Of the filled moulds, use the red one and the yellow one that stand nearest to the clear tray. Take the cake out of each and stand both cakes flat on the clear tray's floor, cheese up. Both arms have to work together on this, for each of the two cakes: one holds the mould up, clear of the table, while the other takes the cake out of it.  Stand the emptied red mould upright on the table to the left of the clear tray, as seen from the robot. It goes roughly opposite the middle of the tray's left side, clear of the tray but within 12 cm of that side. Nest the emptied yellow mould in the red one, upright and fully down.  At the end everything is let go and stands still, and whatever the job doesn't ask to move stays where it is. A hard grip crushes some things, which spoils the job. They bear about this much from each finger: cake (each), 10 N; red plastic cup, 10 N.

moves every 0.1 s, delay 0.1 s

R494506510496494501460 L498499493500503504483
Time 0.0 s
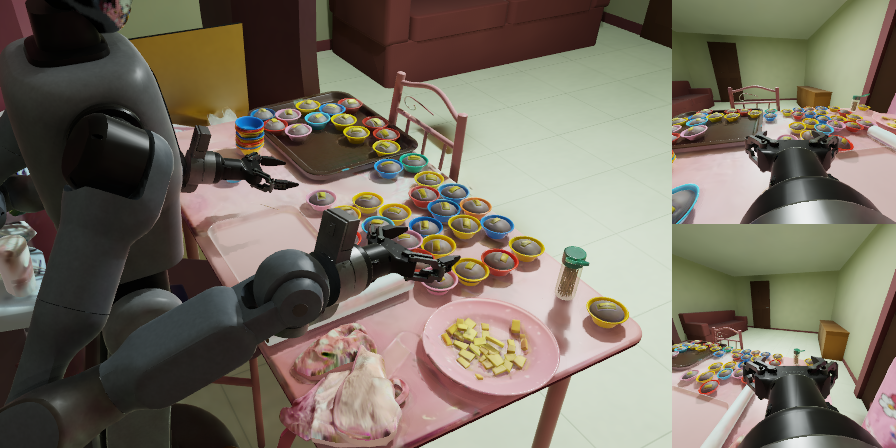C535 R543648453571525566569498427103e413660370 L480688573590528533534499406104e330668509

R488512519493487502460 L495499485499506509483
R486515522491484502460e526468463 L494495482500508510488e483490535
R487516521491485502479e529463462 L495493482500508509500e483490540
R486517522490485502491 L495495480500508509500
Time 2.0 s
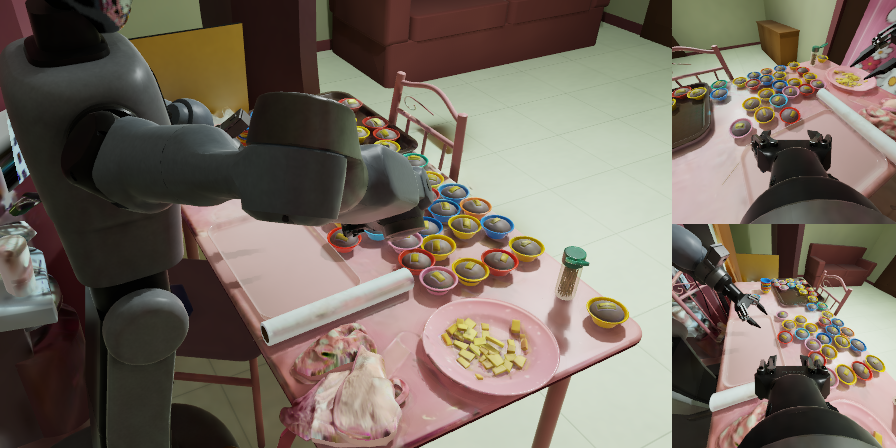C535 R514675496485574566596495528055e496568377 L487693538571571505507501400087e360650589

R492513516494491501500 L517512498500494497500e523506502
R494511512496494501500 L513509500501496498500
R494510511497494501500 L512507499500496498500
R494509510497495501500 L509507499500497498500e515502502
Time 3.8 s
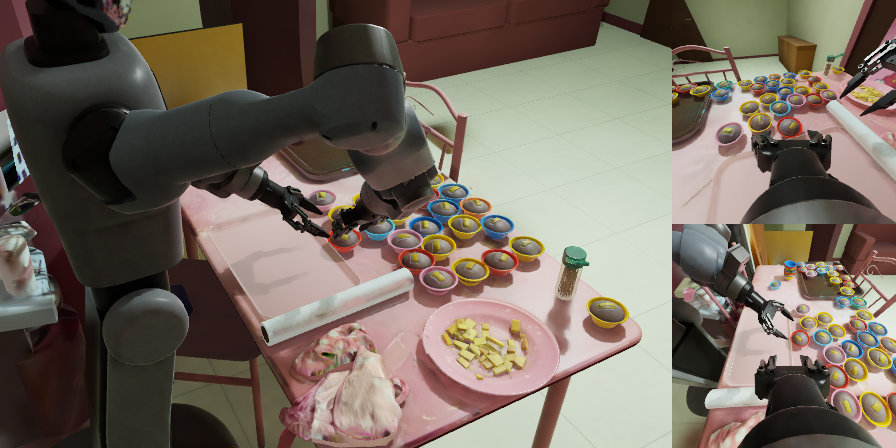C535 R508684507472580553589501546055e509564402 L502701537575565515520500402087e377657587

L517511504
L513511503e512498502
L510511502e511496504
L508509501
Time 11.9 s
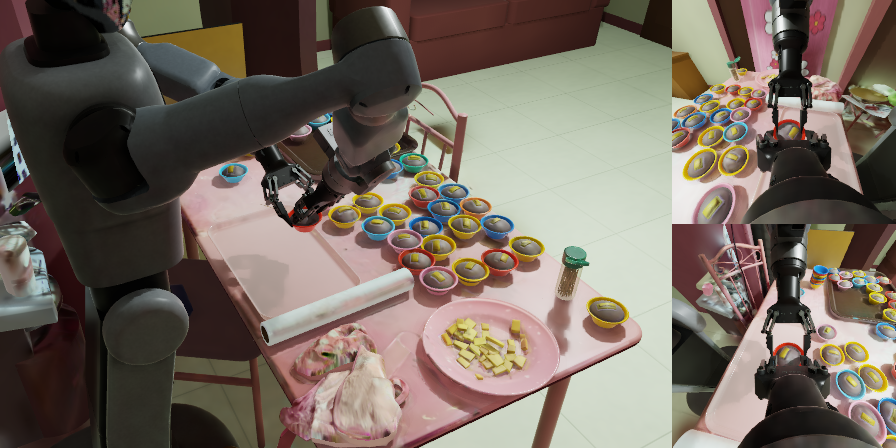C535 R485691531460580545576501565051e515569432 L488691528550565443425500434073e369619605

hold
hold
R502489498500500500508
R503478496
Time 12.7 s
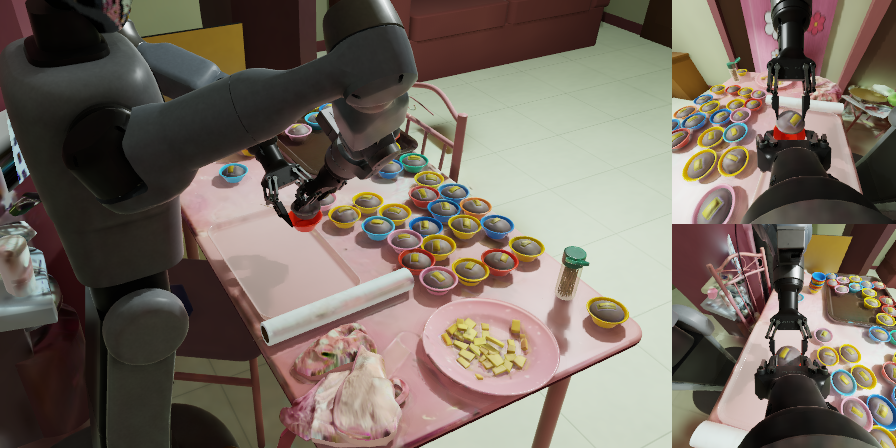C535 R487681529460580545576501566051e513563427 L488691528550565443425500434073e369619605

hold
hold
hold
R497500491 L491501512
R492502482 L481502523
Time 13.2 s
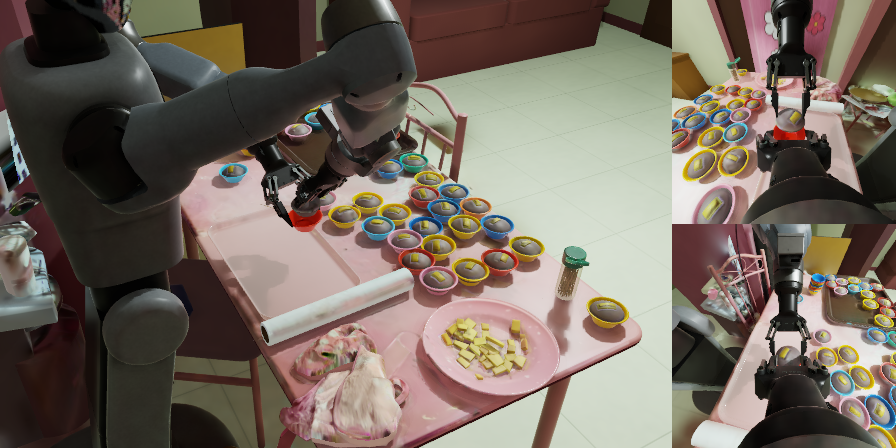C535 R486680528460580545576501566051e512562424 L487690529550565442424500434073e367617605

R490503479 L476504529
R489503479 L476505527
R489503480 L476505528
R489504480 L476506528500498501500
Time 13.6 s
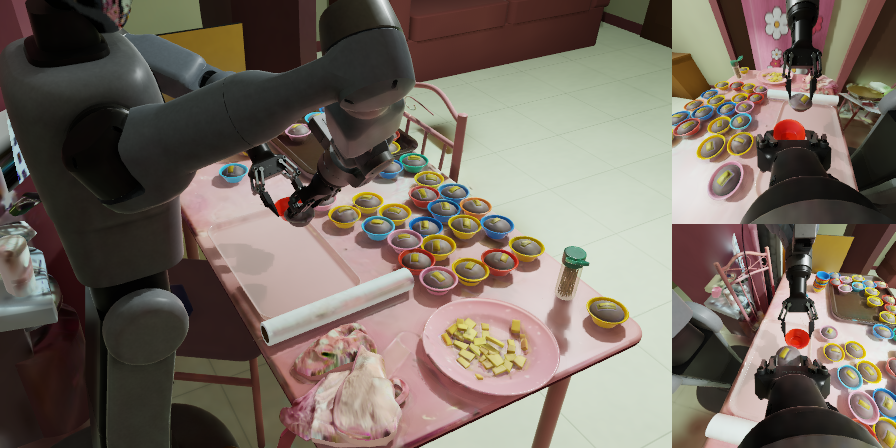C535 R482682519461580544576501565051e511562418 L478691541550565443425500434073e357611604

R489508482 L476507528
R491512483 L475508527500498501500
R491514483 L476510528500497500500
R492517486 L476511528500496501500
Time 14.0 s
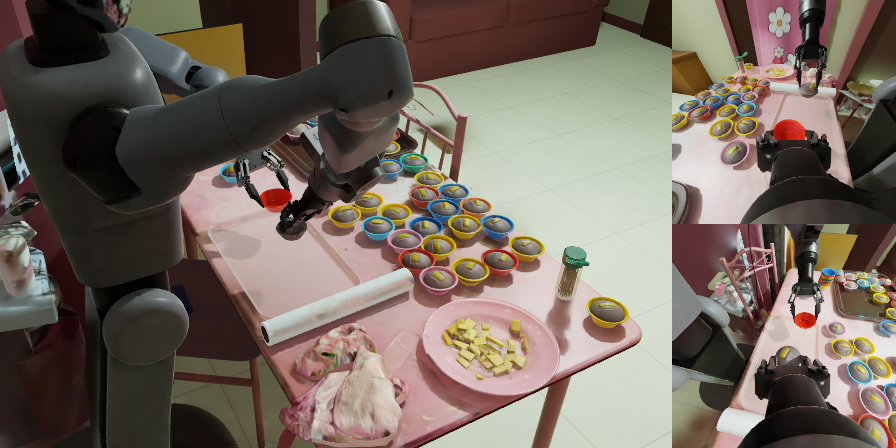C535 R479686512461580545576501565051e511563414 L469693552552565444427501432073e348605601

R493520489 L475512528500496501500
R494521490e506516497 L476510527500496501500
R494521491e506517497 L475511527500496501500
R495521493 L476510528499497501500
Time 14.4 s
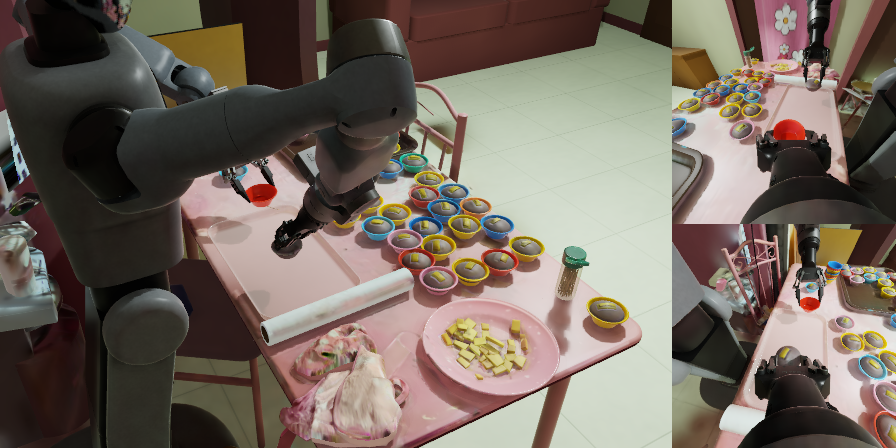C535 R477694508461580545576501566051e513568413 L460696562555565447430501428073e342599598

R496520493 L475512528499497501500
R498519495 L477513528500496501500
R499516497 L478513524500496501500
R499514498 L482511520500497501500
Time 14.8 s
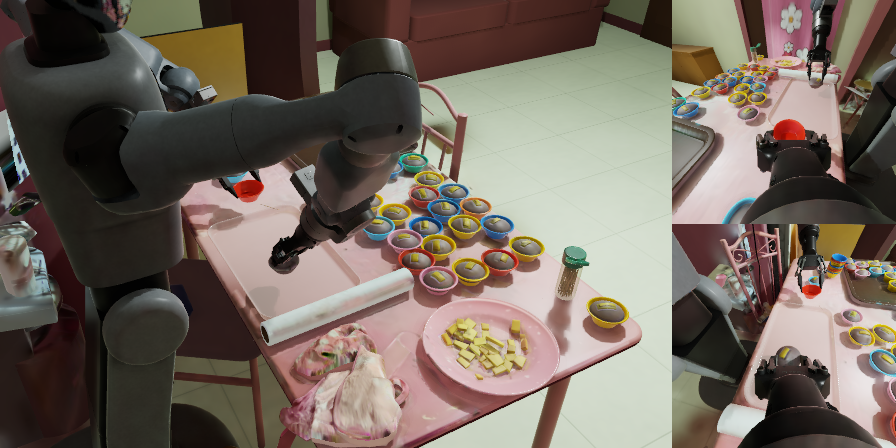C535 R476702506460580545576501566051e515573414 L451700573557564449433500426073e339596596

R500511499 L485510516
R500506500 L491506509
R500506500 L495509504
R500508500 L497511502
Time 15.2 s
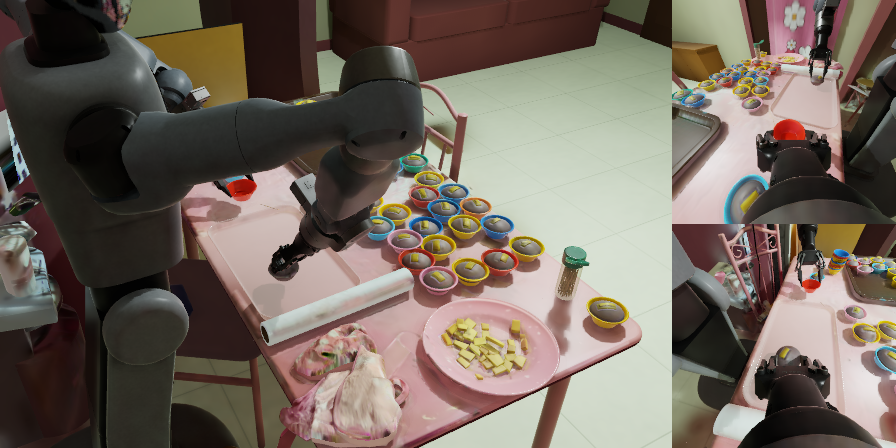C535 R475705506460580545576501565051e516575415 L447703577557565450434500425073e339595596

R500508500 L498512501
R501506501 L498510502
R501505501 L498509501
R500505501 L498510501
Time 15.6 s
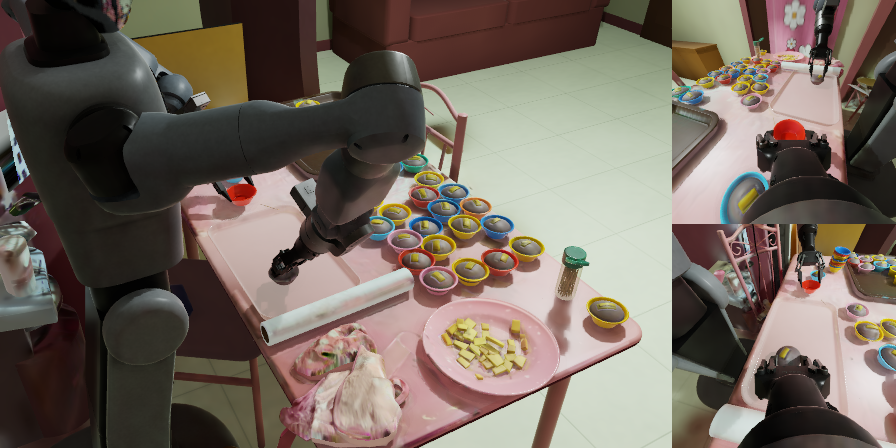C535 R476707505460580544576501565051e517577416 L447707577557565450434500425073e340597597

R500506500 L498509501500499500500
R500505500 L497508501
R501503500 L497506500
L499503500
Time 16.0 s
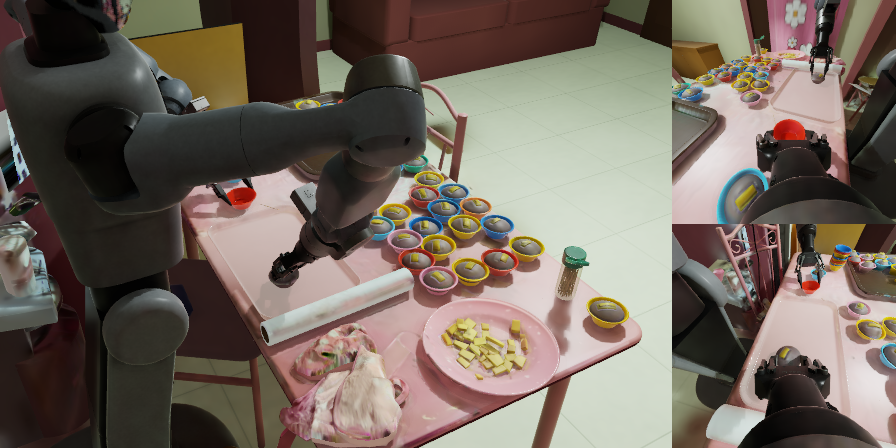C535 R475709505460580545576501565051e517578417 L447709577558565450435500424073e341597597

hold
hold
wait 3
R500500500500500500517 L499501500500500501514
R500500500500500500517 L499501500500500500514
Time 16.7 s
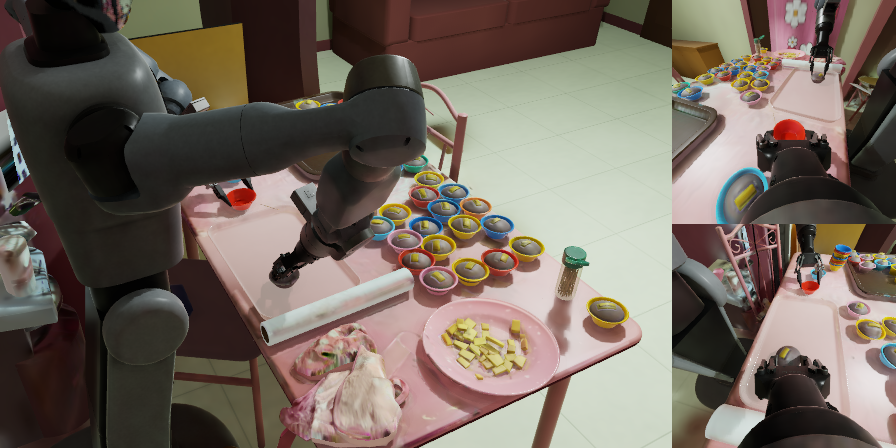C535 R476709505460580545576501565054e517578417 L447710577557565451435500424076e341598597

R500500500500500500512 L500500499500500500511
hold
hold
hold
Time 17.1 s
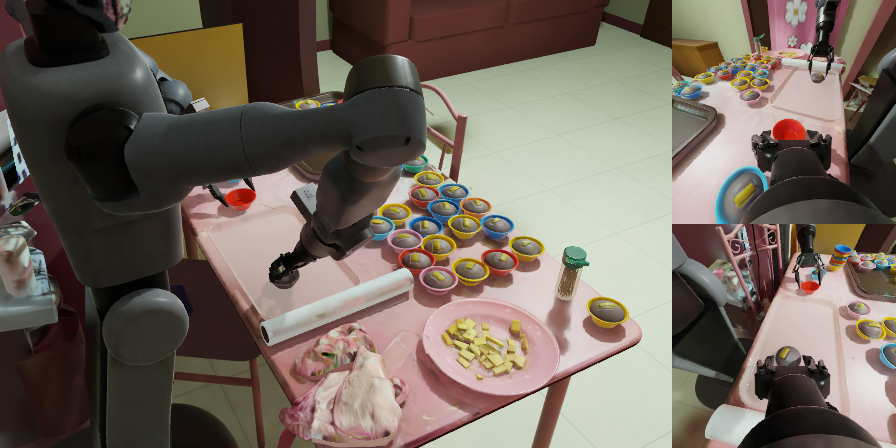C535 R476709505460580545576501565066e517577416 L446710577557565451435500424087e340597597

hold
R500486500 L503478500500499500500
R500471501 L505457501500497501500
R503469506 L520465497502493501500
R505474511 L532486488502491503500
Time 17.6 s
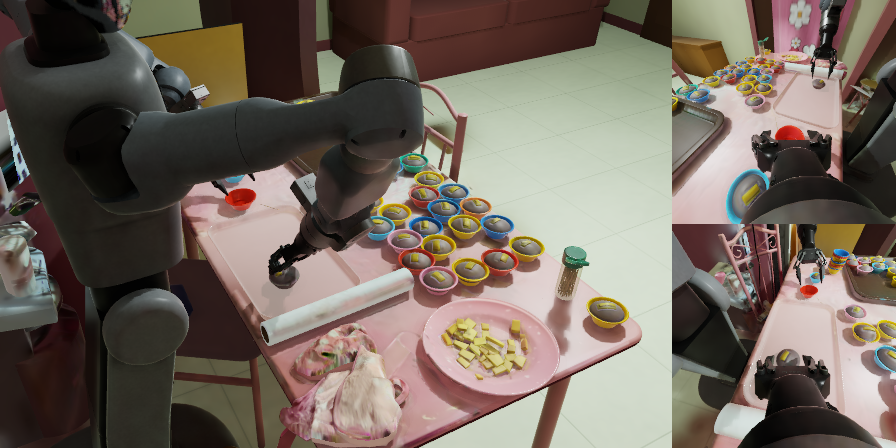C535 R476701506460580544576501565066e515573415 L449700579559568456440500420087e338594595

R506478511 L534495481500491503500
R508483515 L536495485501490503500
R510487519 L535499486502490504500
R512488520 L536498484502491503500
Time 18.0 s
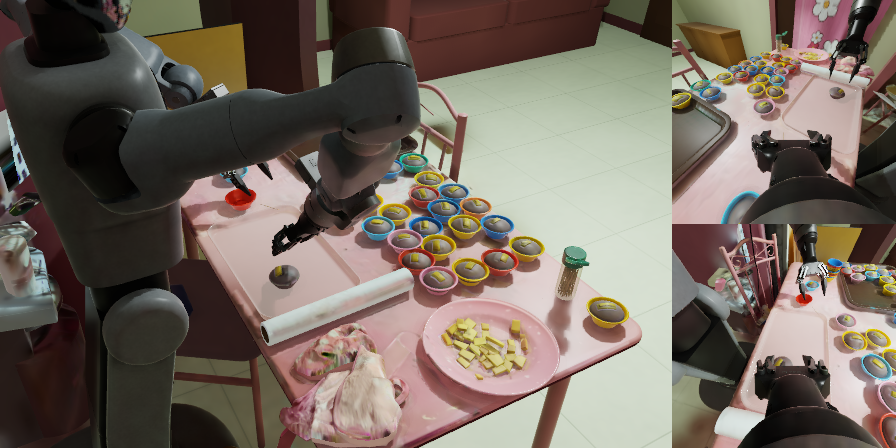C535 R478694512460580544576502565066e514569416 L464700574561572467454498411087e341598597

R513488521 L535498485501490503500
R513489521e502501509 L535498486501490503500
R513490521e502502509 L535499486502490503500
R511491520 L535499486502490503500
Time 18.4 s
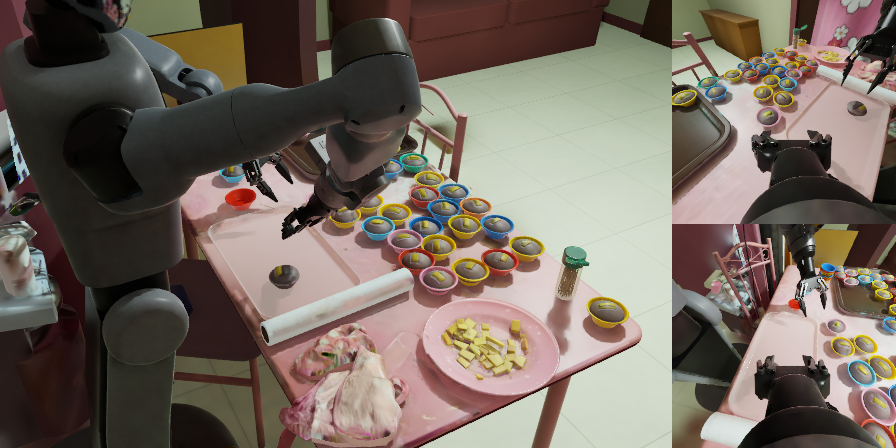C535 R483690520460580545576501566066e514568420 L477701569561577479469498405087e350606601

R511491520 L534498486501490503500
R511492519 L532498488501491503500
R508494513 L521498492501495502500
R506495510 L518498494501496501500
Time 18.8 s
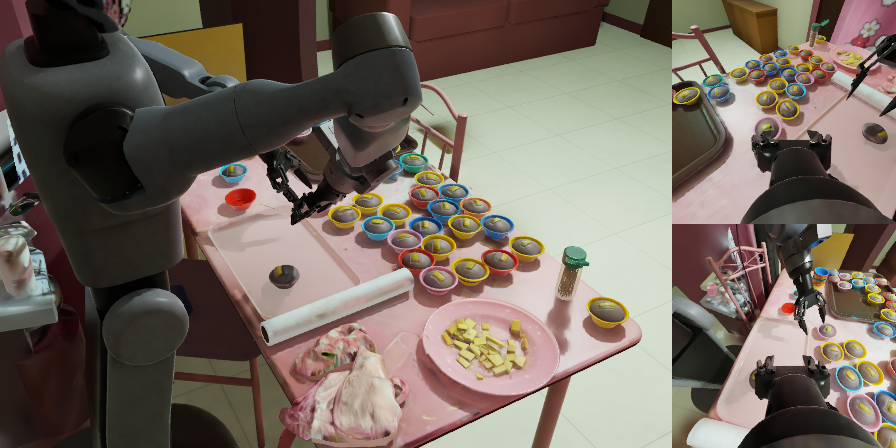C535 R487687527460580545576501566066e515568424 L489701564559579487481498402087e362615605

R505495509 L517500498501494502500
R505495510 L518499495501495502500
R504497508 L514499499501496501500
R503497506 L512499499501497500500
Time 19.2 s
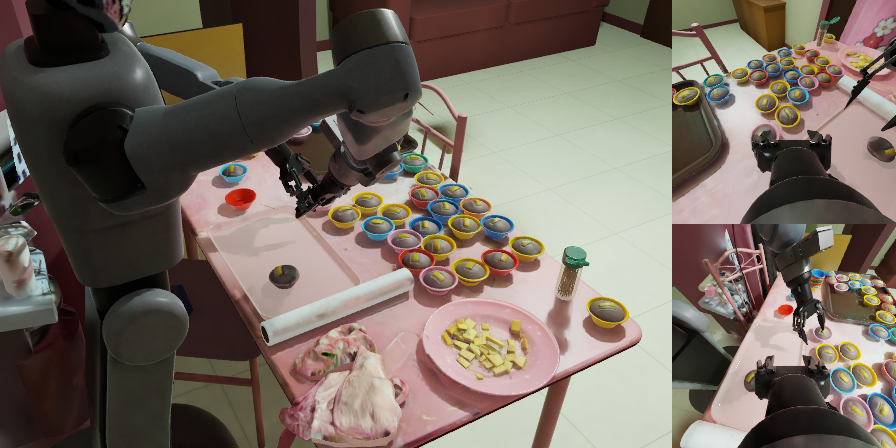C535 R489686530461580545576501566066e515568426 L495701562558581492488499401087e370620605

R502497505 L509500500501497501500e515497503
R502497505 L508499499500497501500e516493504
R502498505 L509499501
R502498504 L508500500501498501500
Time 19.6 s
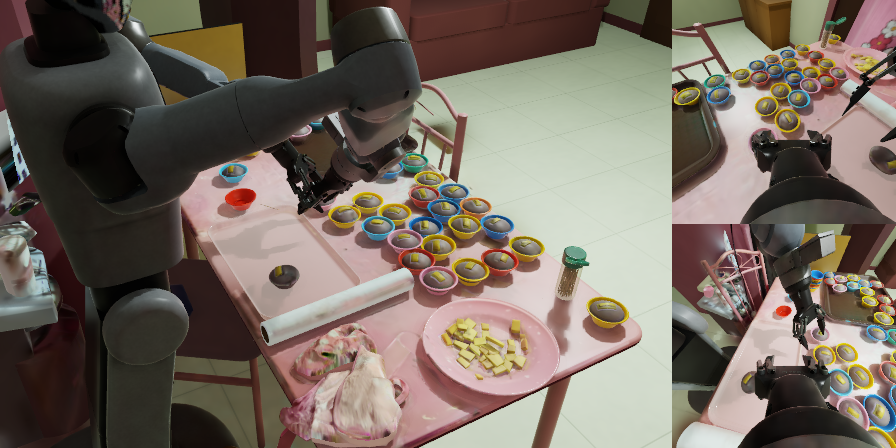C535 R490685532461580545576501565066e515568428 L498701561557582495491499400087e376620606

R501498504 L507501500501497501500
R501498502 L505500500e509494502
L503499502e505492502
L501499503
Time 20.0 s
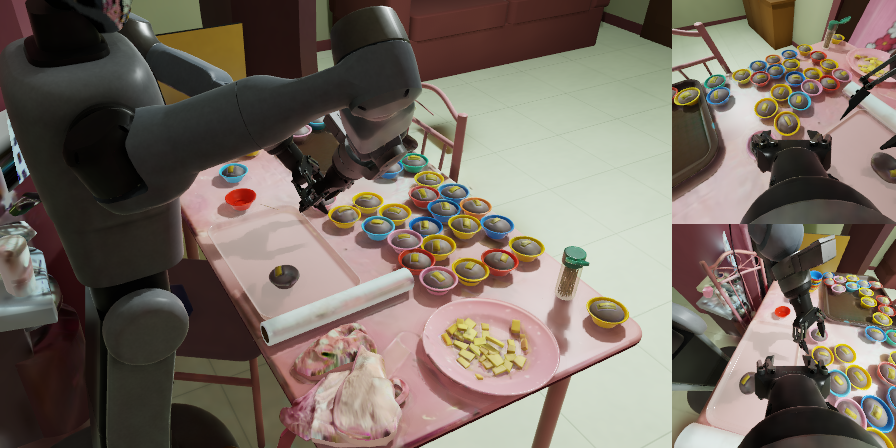C535 R490685533461580545576501566066e515568429 L500701561557582497494500400087e379620606

hold
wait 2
R500499501500500500495 L509507501
R500499500500500500495 L517513501
R500500500500500500495 L518514500
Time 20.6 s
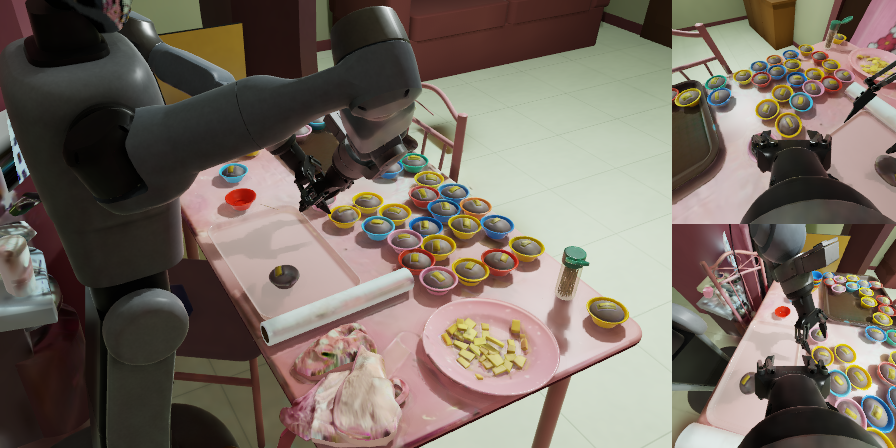C535 R490684533460580545576501566063e515568429 L504703561557582497494500400087e382619607

R500500500500500500495 L513513501e518496501
R500500500500500500495 L508509500e515490502
R500500500500500500495 L506506501
L505506501
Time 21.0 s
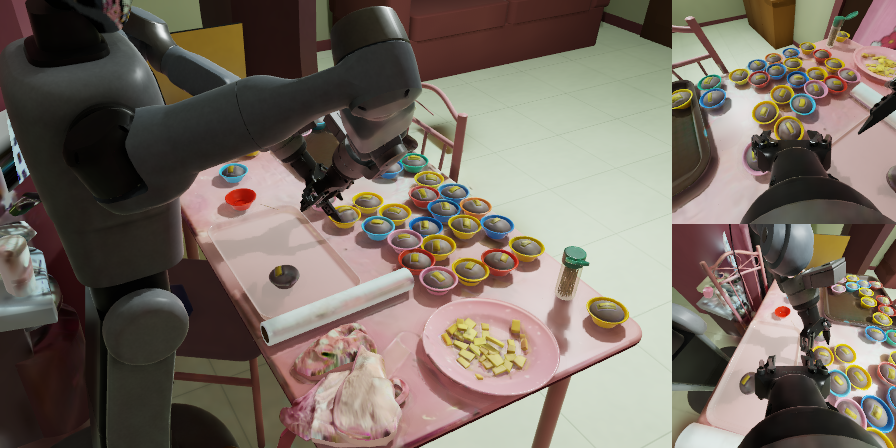C535 R490684533460580545576501565057e515568429 L508707561557582497494500400087e389619607

L504508499
L503508499e509494501
L503509498e511491501
L505506500
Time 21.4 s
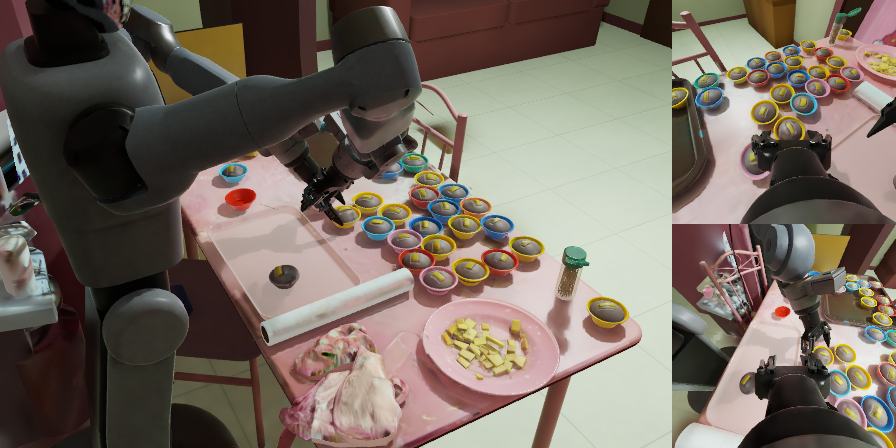C535 R490684533460580545576501565056e515568429 L509710561557582497494500400087e391619607

L504505500
L502503500
hold
L499501498
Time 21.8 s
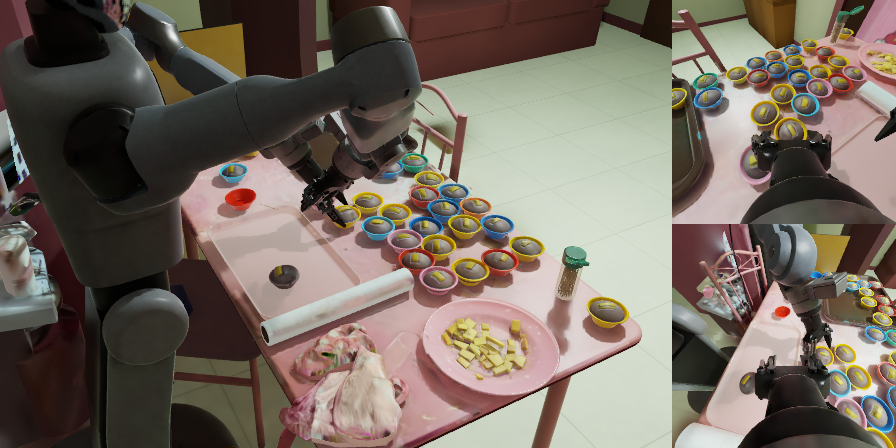C535 R490684533460580545576501565056e515568429 L510711562557582497494500400087e393618607

L499501498
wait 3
L500500499499501500495
L500500499499500500495
L500500503500499500495
L500500502501500500495
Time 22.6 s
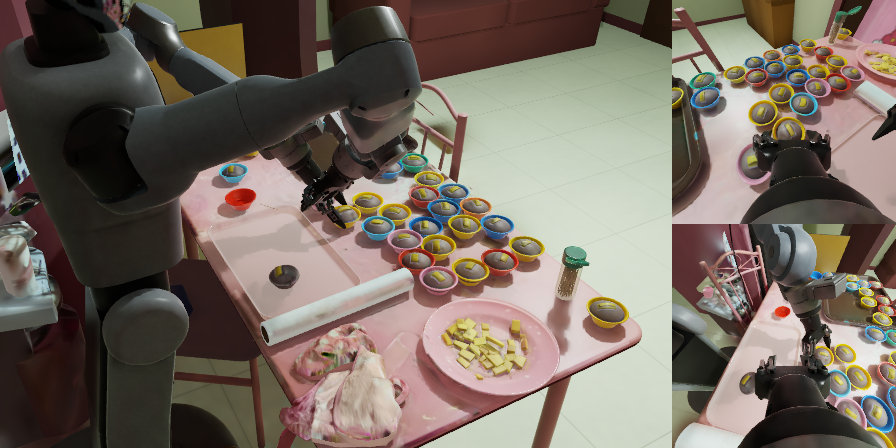C535 R490684533460580545576501565056e515568429 L510712561557582496494500400082e393618607

L500500501500500500495
L500500500500500500495
L500500500500500500495
L500500501500500500495
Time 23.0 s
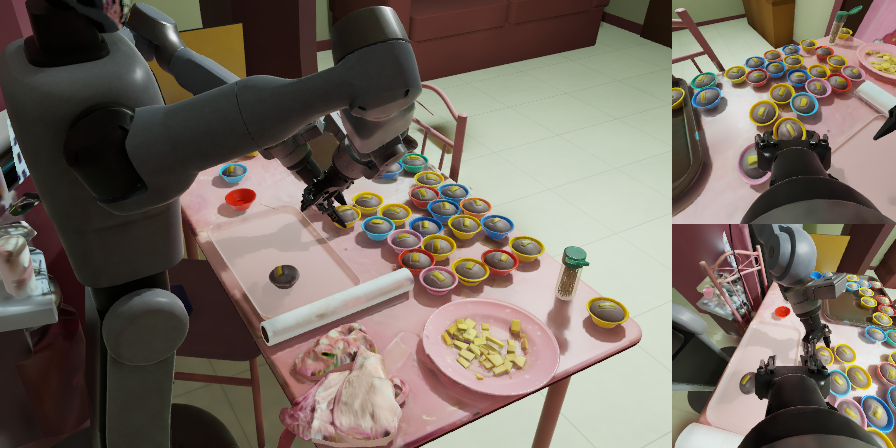C535 R490684533460580545576501565056e515568429 L510712561557582496494500400076e393618607

L500500501500500500495
hold
hold
hold
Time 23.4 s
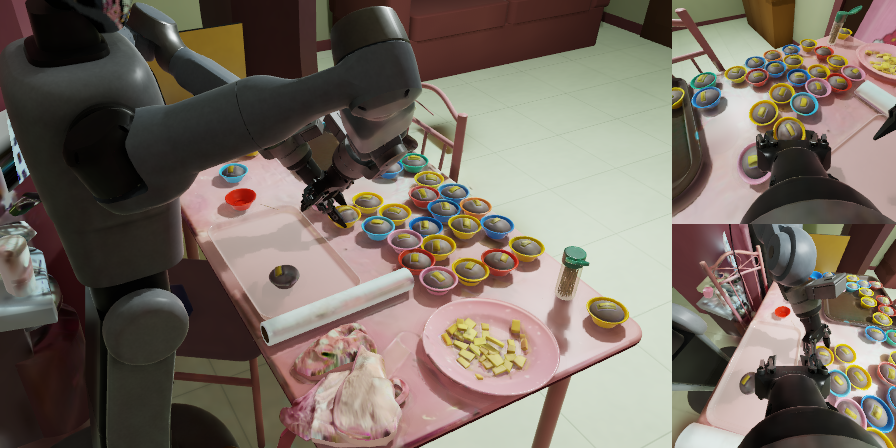C535 R490684533460580545576501565056e515568429 L510712561557582496494500400073e392617607

hold
L497485499500504500500
L495470497500509500500
L497465496500509499500
L489473490500513499500
L478481485500518499500e481475503
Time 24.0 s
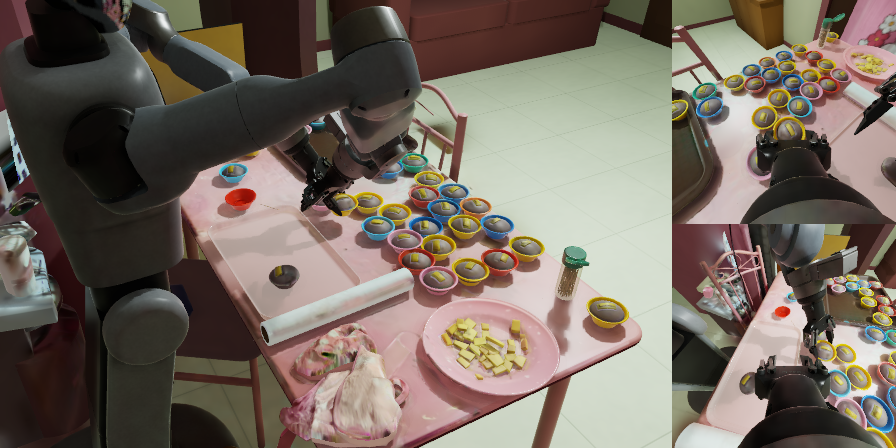C535 R490684533460580545576501565056e515568429 L507701560555582488479500402073e387611608

L471487485500518500500e479475503
L472488484500518500500
L471490484500519500500
L471490484500519500500
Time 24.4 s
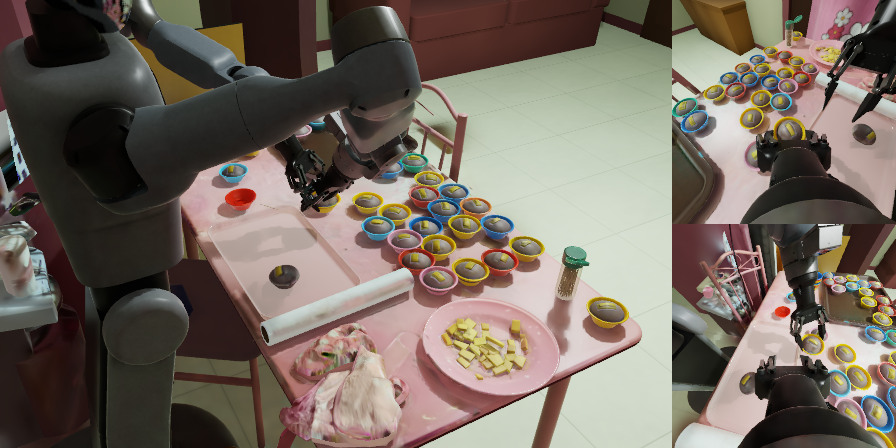C535 R490684533460580545576501565056e515568429 L495697554550583474454500411073e379604608

L473490485499517500500
L478491486499515500500
L482493490500511500500
R496500505 L487494491500509499500e495490499
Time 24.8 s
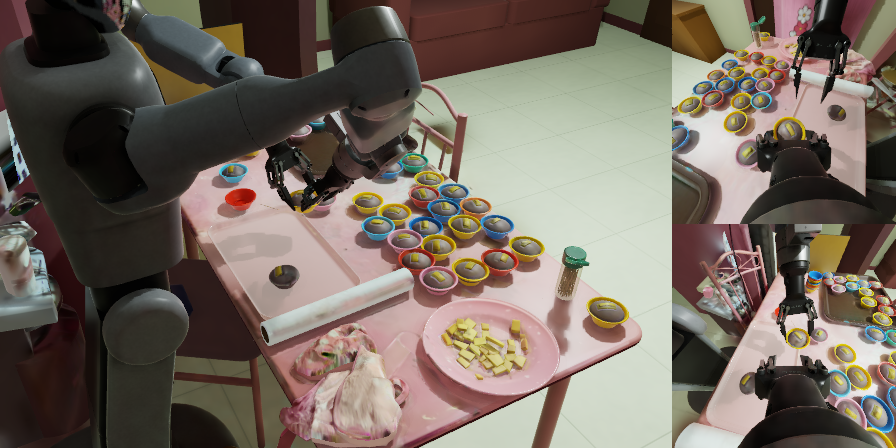C535 R490684533460580545576501565056e515568429 L485694550543583464436500423073e373601608

R492500508 L489495492499508499500e497490500
R491500509 L491496494500506500500
R493501507 L493496495500504500500
R494501506 L493497494500504500500
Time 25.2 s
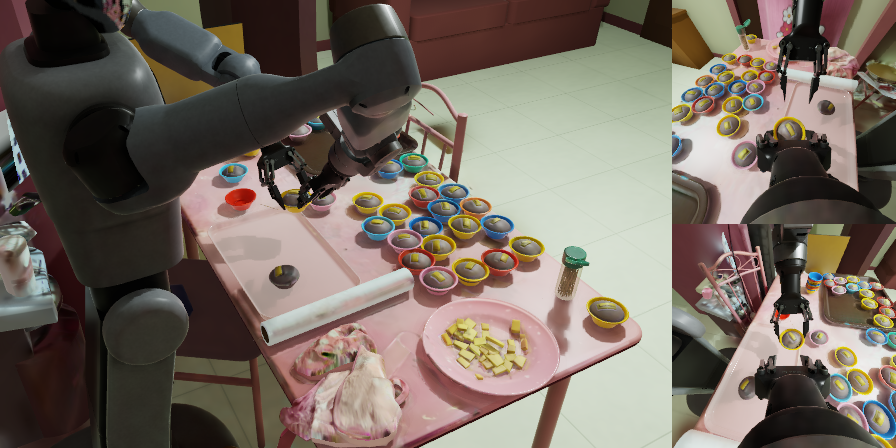C535 R487684536460580545576501565056e515568431 L481693548540583460430500429073e371599608

R495500506 L494497494500504500500
R495500506 L494497494500505500500
R495500506 L494496495499505499500
R496500504 L496497496
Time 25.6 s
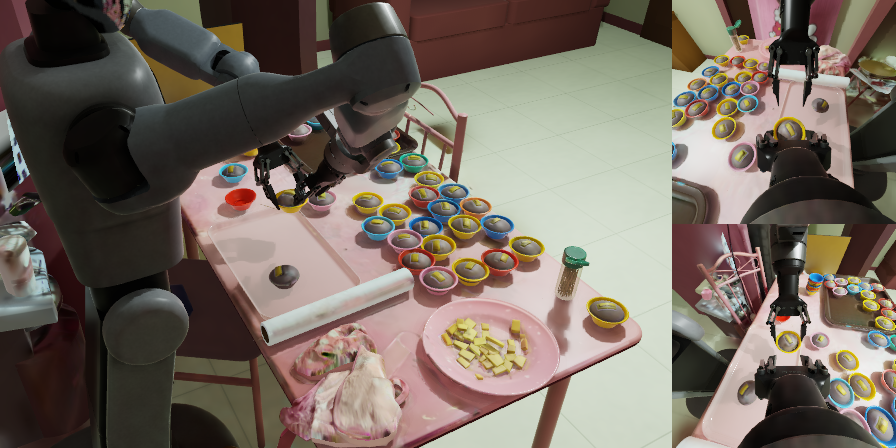C535 R485684538460580545576501565056e515568433 L478692547538583458425500433073e370598608

R498500502 L499499498e502495500
L500499498e504495500
L501498498
L501498498
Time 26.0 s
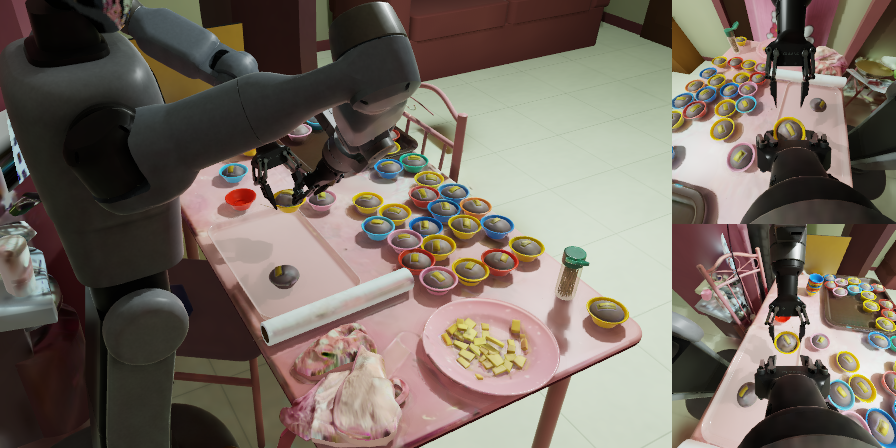C535 R485684538460580545576501565056e515568434 L478692547538582458425500434073e370597608

L500499498
L500500498
L500500498
hold
hold
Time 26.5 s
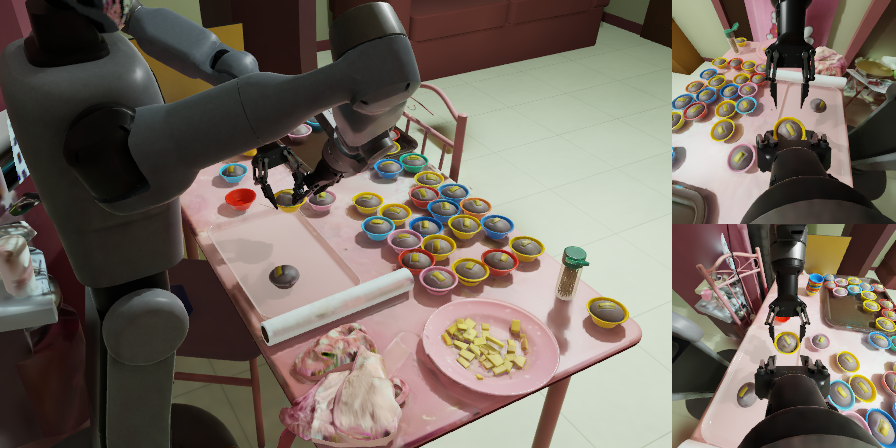C535 R485684538460580545576501565056e515568435 L478692546538582457425500434073e370597608

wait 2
R491502509
R484503517
R482502518
R487502514
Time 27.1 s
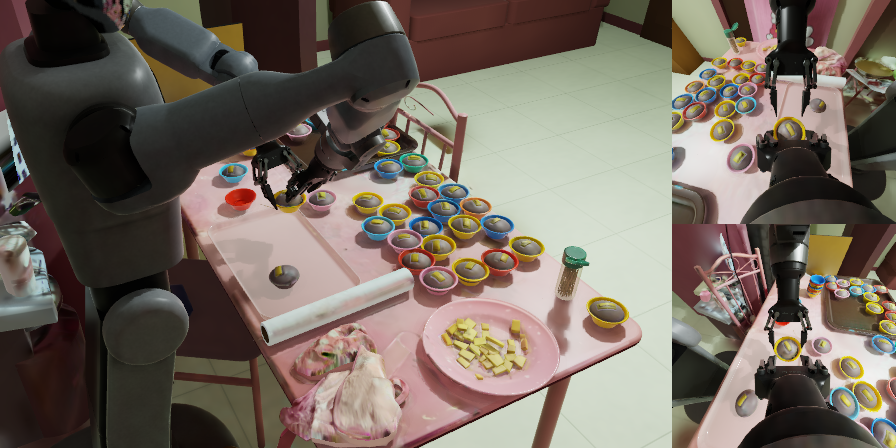C535 R480685544460580544576501566056e515569438 L478692546538582457425500434073e370597608

R492501510
R495504507
R498507505e504512502
R498508503e505514500
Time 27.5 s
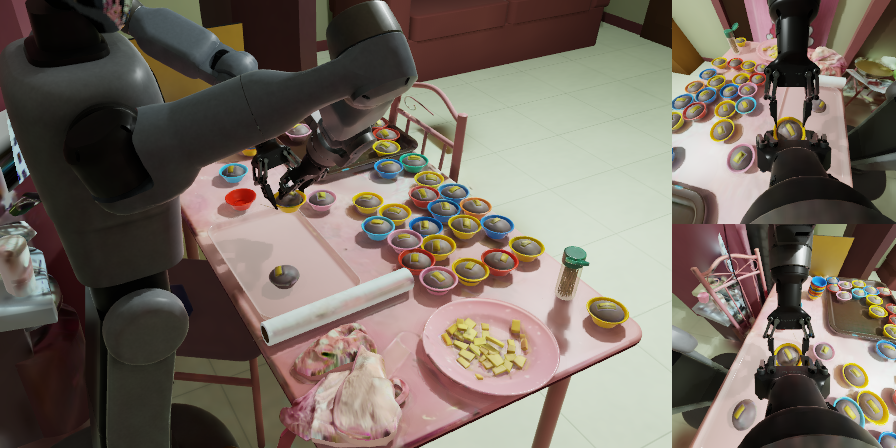C535 R477687547460580544575501566056e515571442 L478692546538582457425500434073e370597608

R499507503
R500506503
R499506503
R499506503
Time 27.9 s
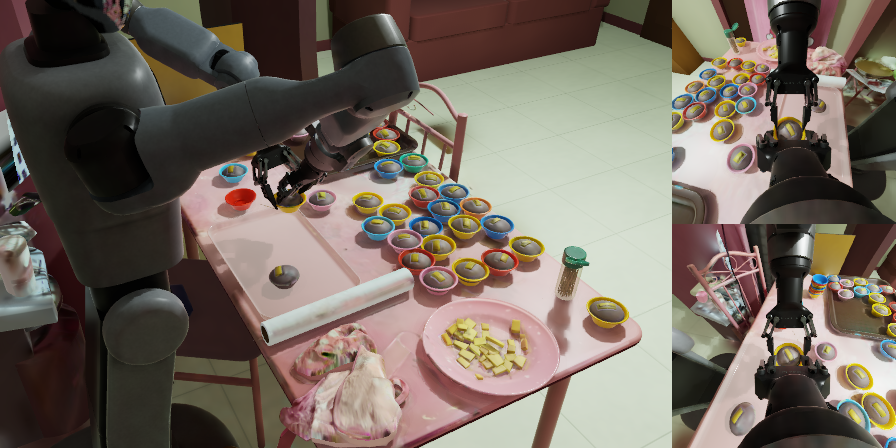C535 R476690548460580545576501565056e516575442 L478692546538582457425500434073e370597608

R499504502
Re502507497
Re502506497
hold
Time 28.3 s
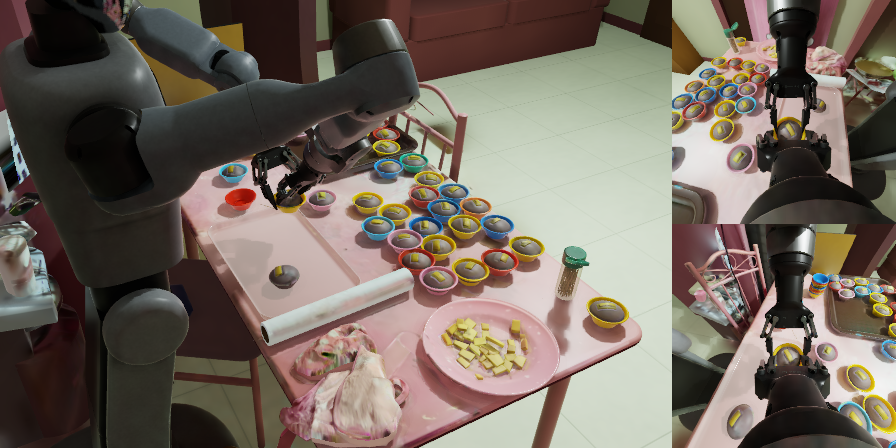C535 R476690548461580545576501565056e516576443 L478692546537582457425500434073e370597608

hold
hold
R501501499500500500495
R501501499500500500495
R501500500500500500495
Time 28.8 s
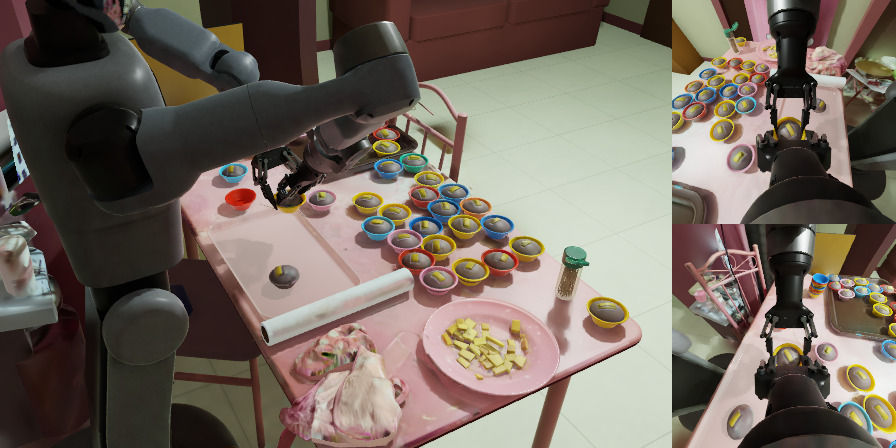C535 R476690548460580545576501566053e516577443 L478692546538582457425500434073e370597608

R501500500500500500495
hold
hold
hold
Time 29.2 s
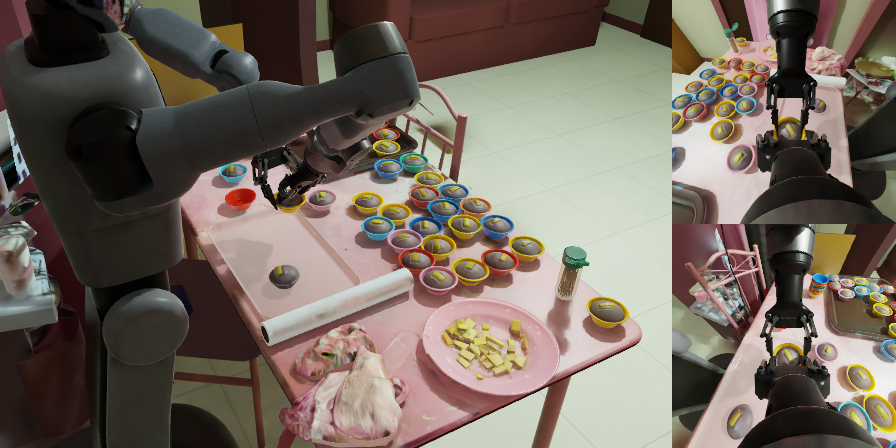C535 R476690548460580545576501566050e516576442 L478692546538582457425500434073e370597608

hold
R502489498
R503478496
R504471497
R503470498
R501481499
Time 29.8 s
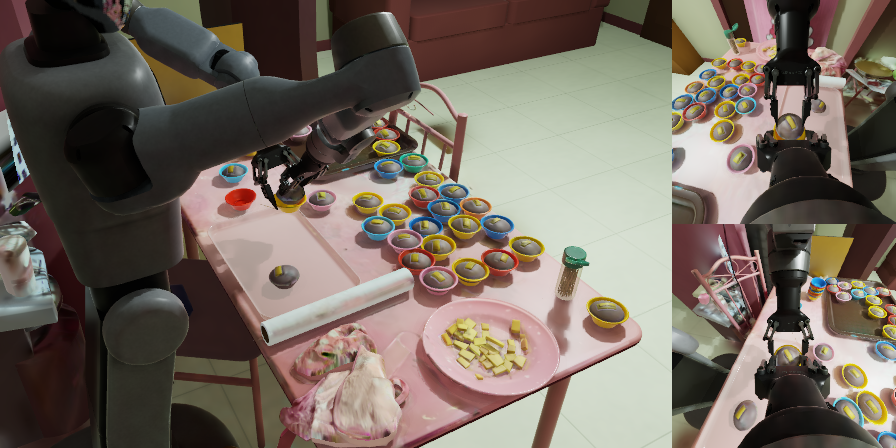C535 R477682546460580544576501565050e516572439 L478692546538582457425500434073e370597608

R500492501
R498499500
hold
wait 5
R496503488 L489503510500498501500
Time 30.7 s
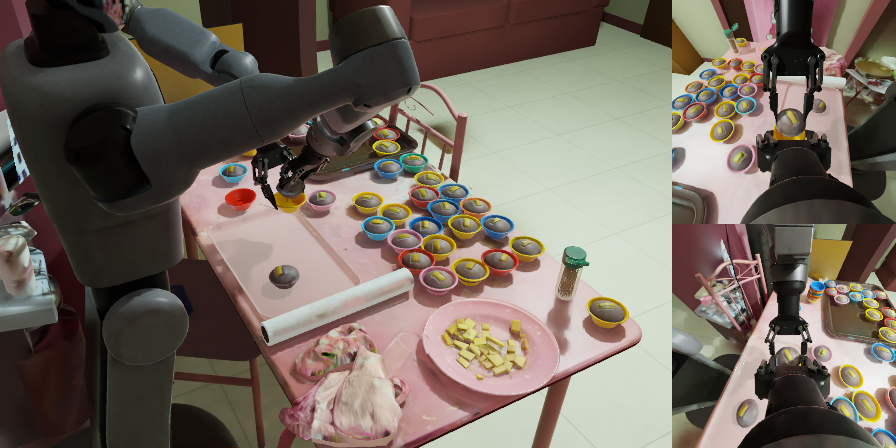C535 R477680546460580545576501566050e515570436 L478692546538582457425500434073e368597607

R492507475 L479505521500497501500
R489511466 L473506524500497500500
R491507479 L484502512
R494515486 L484503511499498500500
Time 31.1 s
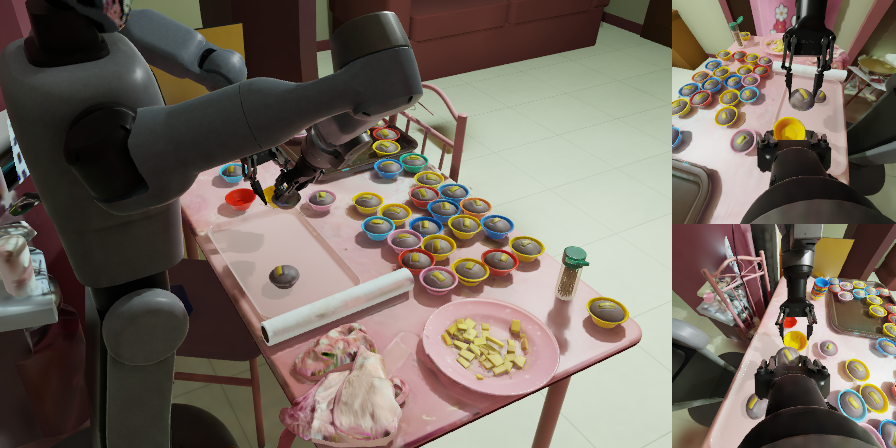C535 R474683537460580545576501565050e516571431 L470694555539583460428500431073e358598604

R496526488 L479503517500498500500
R494535483 L474506524500496500500
R495521489 L486503513
R496519493 L485504514
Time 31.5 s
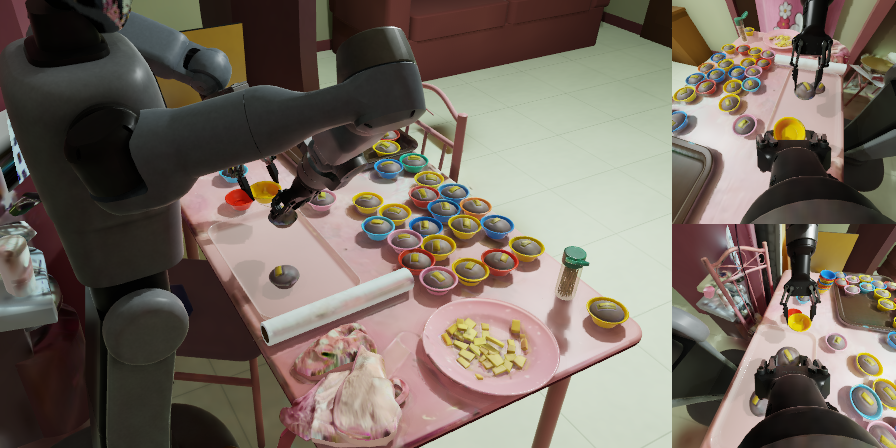C535 R473692532460580544576501565050e517575430 L462696562541583461430500428073e347600600

R498525495 L479504520500498500500
R497531492 L476506525500496500500
R498520494 L485504514
R499514498e503513500 L488503512499498500500
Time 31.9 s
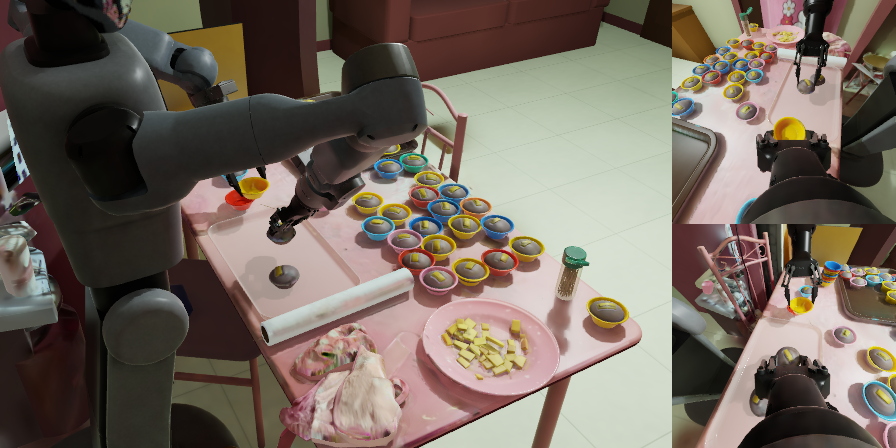C535 R472701530460580545576501565050e518580432 L455698570542583462432501427073e339601596

R500512500e502512501 L487503512
R500512499 L487504513500498501500
R501510499 L490503509
R500509499 L492502507500499500500
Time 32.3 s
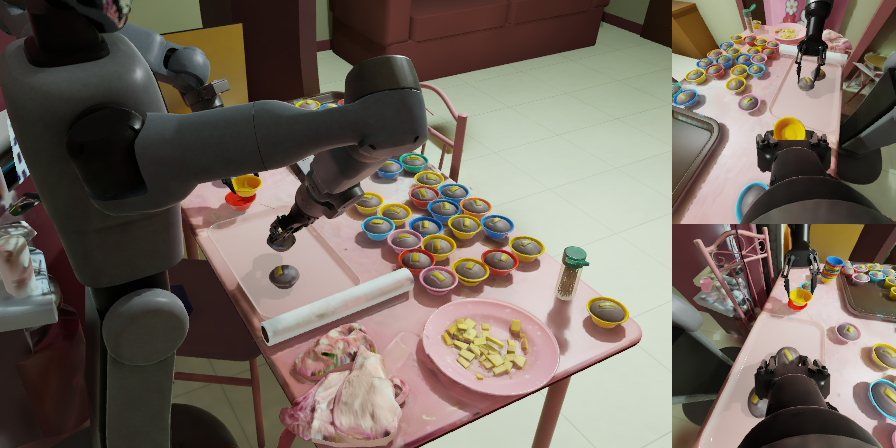C535 R472705530460580545576501565050e519584432 L450699574542583462433500425073e335602594

R500507500 L494501506
R500506500 L494501505
R500506499 L495501505500499500500
R500507499 L494502506
